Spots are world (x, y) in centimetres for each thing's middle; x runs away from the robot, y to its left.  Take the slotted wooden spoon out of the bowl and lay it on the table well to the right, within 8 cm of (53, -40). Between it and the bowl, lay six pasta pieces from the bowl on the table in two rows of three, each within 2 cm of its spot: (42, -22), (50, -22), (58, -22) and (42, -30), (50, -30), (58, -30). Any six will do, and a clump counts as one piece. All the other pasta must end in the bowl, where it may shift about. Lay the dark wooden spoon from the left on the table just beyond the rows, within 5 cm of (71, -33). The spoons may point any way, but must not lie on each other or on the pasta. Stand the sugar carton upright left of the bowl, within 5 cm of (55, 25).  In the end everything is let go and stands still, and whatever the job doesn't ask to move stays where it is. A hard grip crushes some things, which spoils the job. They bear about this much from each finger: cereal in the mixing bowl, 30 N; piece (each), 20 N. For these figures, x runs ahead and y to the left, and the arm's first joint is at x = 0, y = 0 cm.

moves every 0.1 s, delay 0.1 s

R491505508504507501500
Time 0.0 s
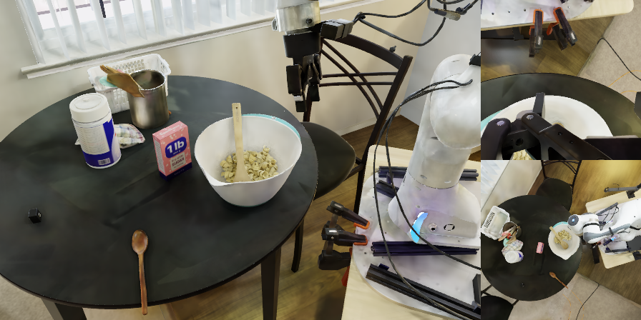C540 R539629447517592466454477414087e631529422

R482511515508513502500
R470519527515523503491
R463526535519529503491
R459529540522533503487
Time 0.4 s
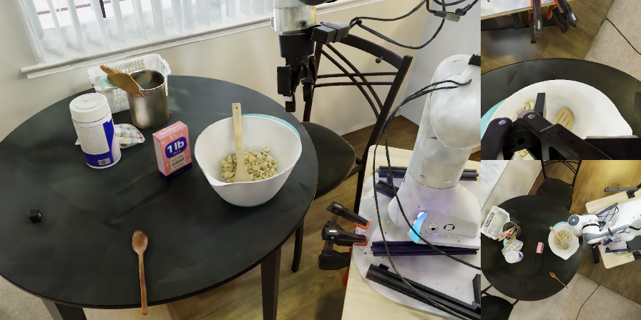C540 R532631451509595471443481420082e629529421

R458531543523534503494
R457531544523535503490
R457531545523536503495
R456531545523536503490
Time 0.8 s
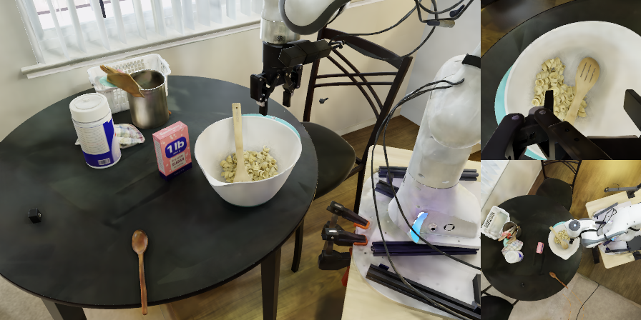C540 R519640463498600492419494441069e620527421

R456531544523536503494
R458528540520532503491
R459524537518529504500
R465518531514523503495
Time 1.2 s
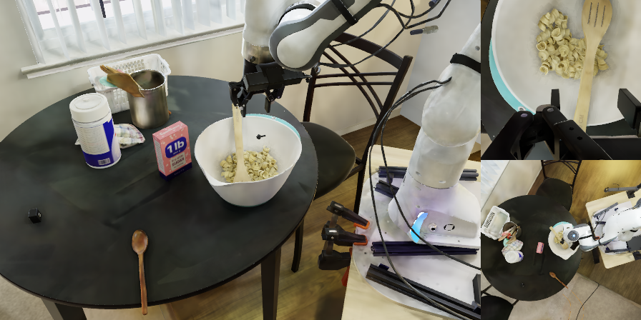C540 R508648474496598517404501472059e607526423

R470514525510519503500
R479508517506512502500
R486503512503507502500
R491500508502503501500
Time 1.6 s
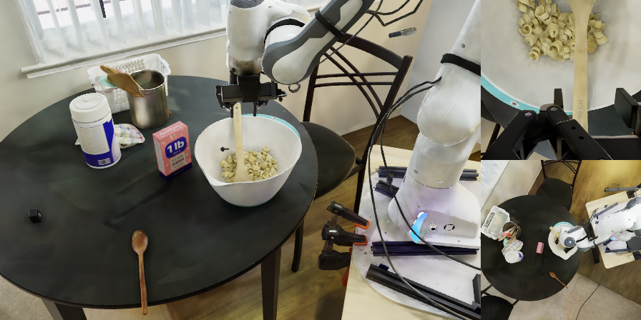C540 R501653479498596527401501488055e597527428

R495498507
R496498505
R497498505
R497499504
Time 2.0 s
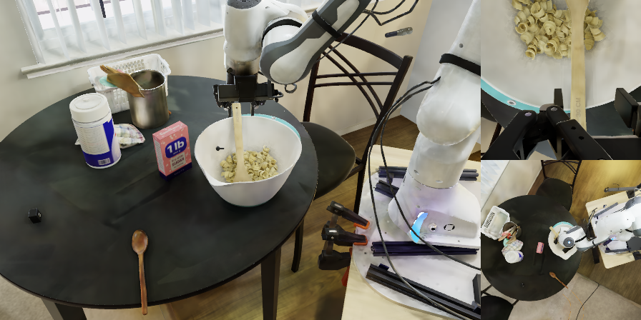C540 R500653481498596528400500490055e595527429

R498500503
hold
hold
hold
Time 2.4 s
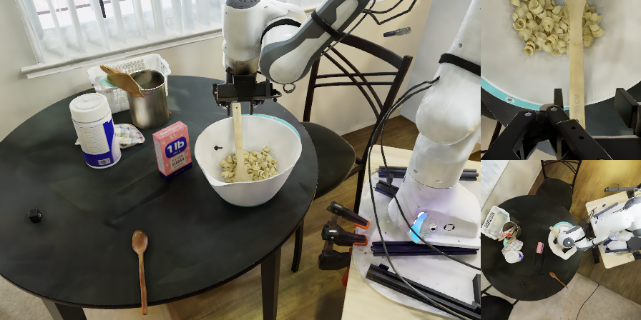C540 R499653482498596529400500491055e595527429

hold
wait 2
R500511502506501501500
R500524505512501501500
R500540506518501502495
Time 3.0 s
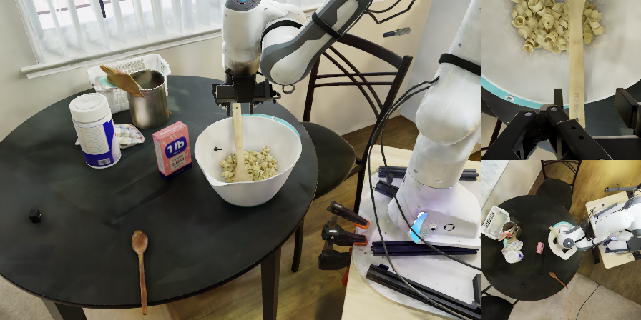C540 R499653483498594533400501491055e593528430

R501552505520500502495
R500552505517500502494
R499548506514501502500
R498539510509501501500
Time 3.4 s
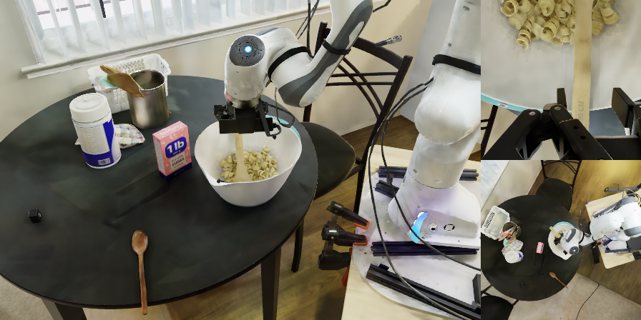C540 R499666485495585552400501490049e585530437

R496530513505501501500
R495524514503501500500
R497521515
R498514512
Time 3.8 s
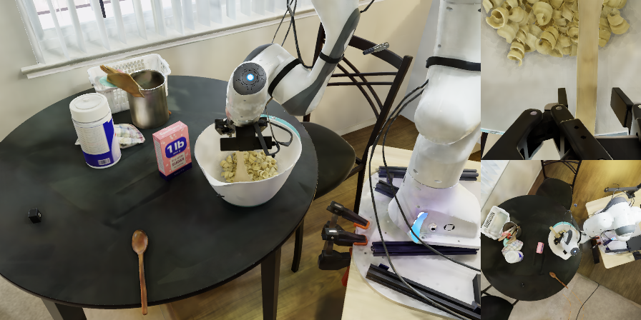C540 R498676488494583556400499491048e578534443

R500508507
R500503504501501499460
R502500503501501499460
R502499503502500499460
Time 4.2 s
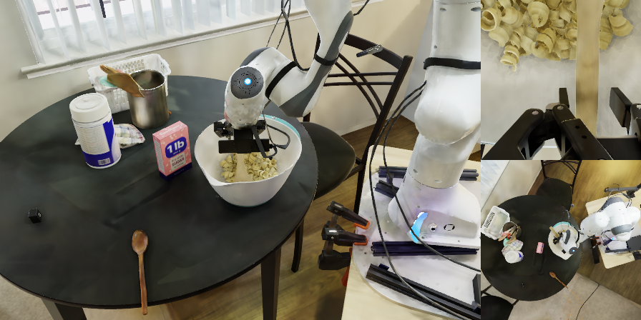C540 R497679489494583556400499491046e575536446

R503500503502500499463
R503500502501500499472
R502500500501500499478
R502489500501500499478
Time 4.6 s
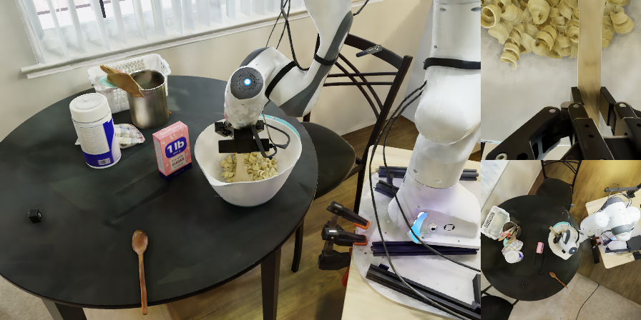C540 R497679490495582557400499491022e575536446

R502478501500500499478
R501465503492500499490
R502453506484500498490
R501450509477499498490
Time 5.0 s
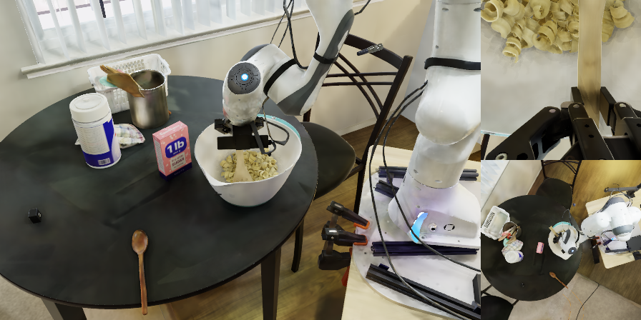C540 R498677490496583556400500493022e576535445

R501456510479498500490
R501460512478497501490
R501470507481497502490
R499467508477497501490
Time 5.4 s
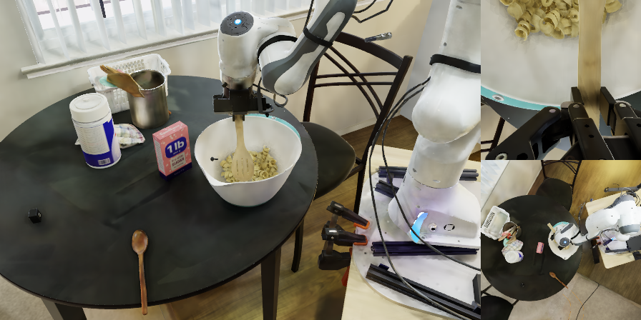C540 R498664494500594534400502495022e585531440

R498462510473497500490
R498463511474497500490
R496465511477497501490
R496476506485497501490
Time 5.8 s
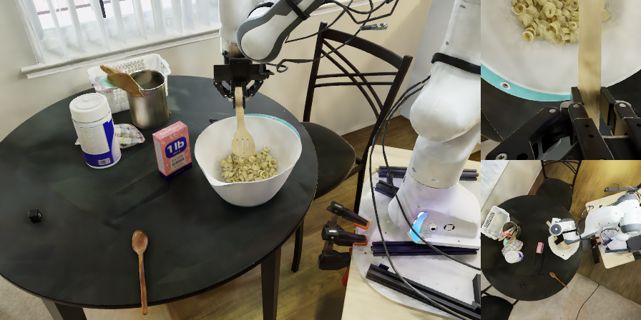C540 R498656496501599513400502495022e587530440

R496486502491497501490
R496494499495497502490
R496498498496498502490
R497498498497498502490
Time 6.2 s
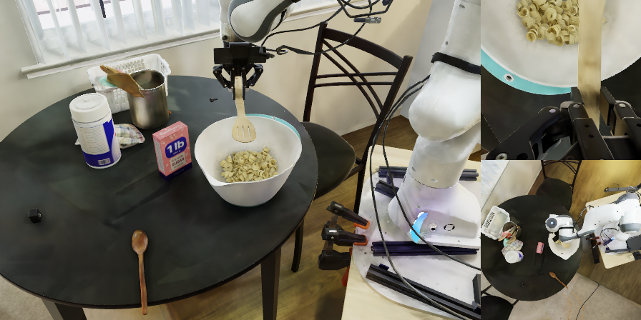C540 R498651498502600502400502493022e588530440

R497497499497499502490
R497497500
R498497501
R499498500
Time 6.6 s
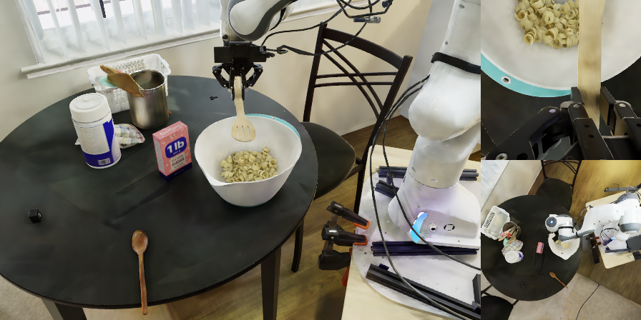C540 R498651497500600500400500492022e588530441

hold
hold
hold
hold
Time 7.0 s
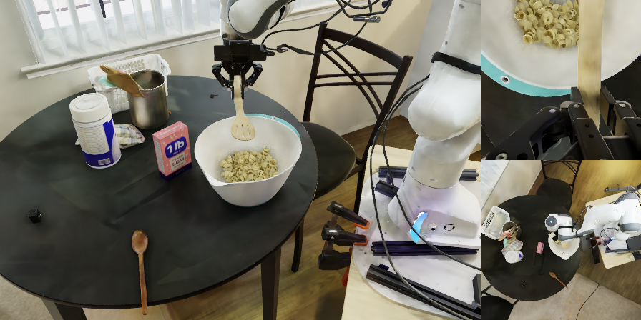C540 R497650497500600500400500492022e588530441

R502500514500497500490
R503500528500493500490
R505501551500488499490
R506502569500485499490
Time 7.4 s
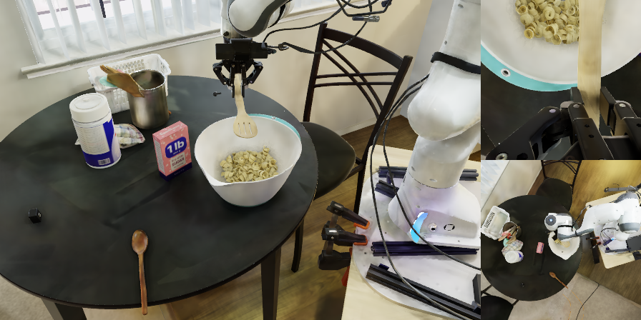C540 R498650499500600500401500489022e588530441

R506505582500482499490
R506507588500480498490
R505516588500478498490
R504522587501477497490
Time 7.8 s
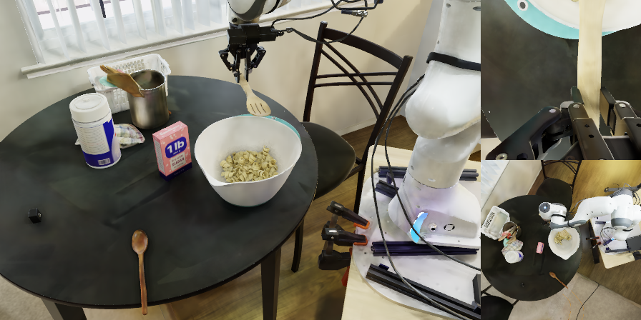C540 R500649520499600498404498474022e585533451

R503535583501476497490
R502544580501476497490
R501555573501476497490
R501563568501476497490
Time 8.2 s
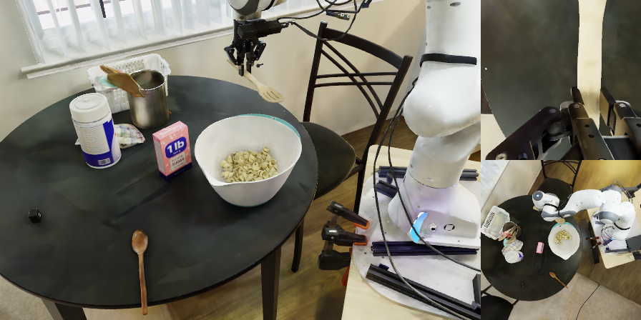C540 R503658545499600497413498450022e579544467

R500570561502476497490
R499574556502477497490
R498575552503478498490
R497574551504479498490
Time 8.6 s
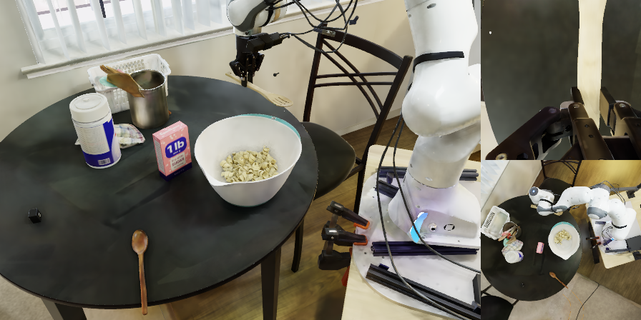C540 R505675559501600494425497434022e574557480

R497566546504481499490
R496558542505484499490
R495546533505488499490
R495537526505492499490
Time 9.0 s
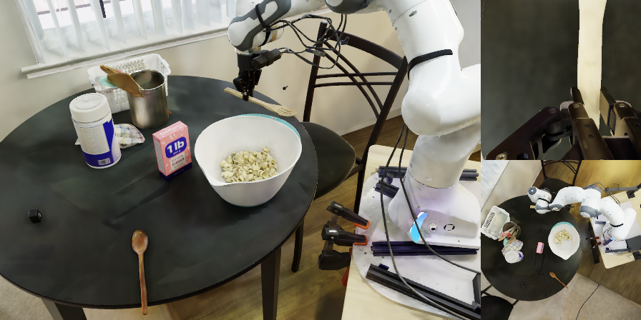C540 R506695569502600493438496422022e571574491

R495530519505494498490
R496526515505496498490
R497518512506497498490
R497511511506497498490
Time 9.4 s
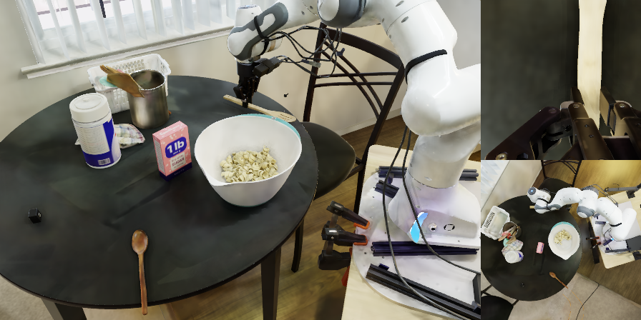C540 R505706573501600493442495419022e570584494

R498506509506497497518
R498503509506497497518
R498502508505497497518
R498503507505497497511
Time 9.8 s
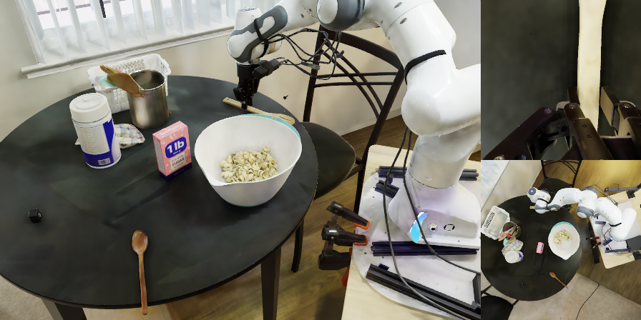C540 R505707574501600493442495419028e569586494

R498504505504498498500
R499504503503499498500
R500503502
hold
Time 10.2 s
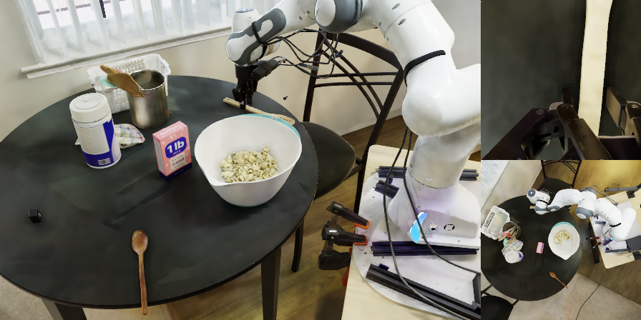C540 R504708576503600497445499416039e568587494

hold
hold
hold
hold
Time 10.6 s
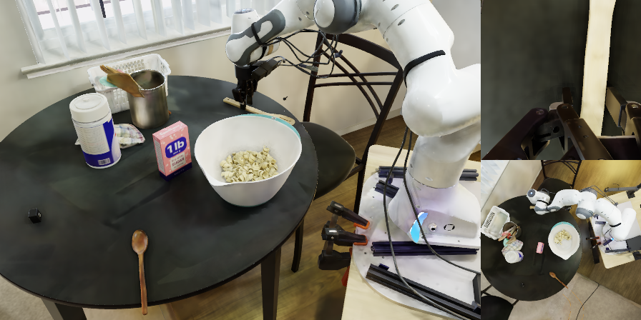C540 R504708576504600498445500417039e568587494

hold
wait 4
R502486494
R504473490
R505454479501508500500
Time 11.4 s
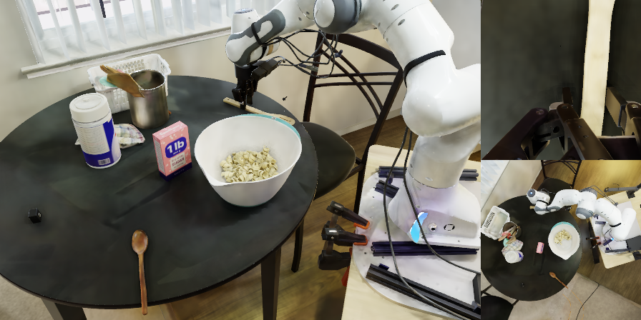C540 R504707576503600498444500417039e568586493

R507438466502516499500
R509427453503523499486
R512422443504527498486
R516424435504530498489
